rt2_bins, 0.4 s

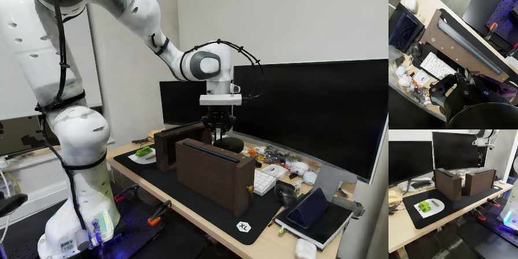R 427 -172 229, -2 -1 -100, -55 83 1, 19. Camera -164 -589 488, 70 65 -29, 67 -74 -3

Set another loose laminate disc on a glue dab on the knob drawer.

0 113 100 127 128 129 125 200
